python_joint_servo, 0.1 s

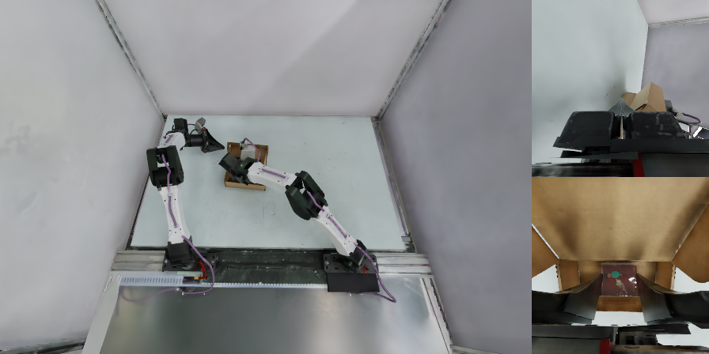R joints 54 142 120 -44 35 53, 380 101 36, 67 -6 -74, -10 -100 -1, 68. L joints 9 144 111 -31 65 -19, 520 232 65, 33 -86 -38, -1 -41 91, 0. Camera -179 2 985, 50 2 -87, 1 -100 -1
right.servo_j([0.948, 2.475, 2.086, -0.759, 0.611, 0.922])
right.gripper.move(0.068)
left.servo_j([0.162, 2.519, 1.936, -0.538, 1.134, -0.338])
left.gripper.move(0.000)

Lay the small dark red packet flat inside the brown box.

right.servo_j([0.950, 2.506, 2.091, -0.764, 0.613, 0.924])
right.gripper.move(0.063)
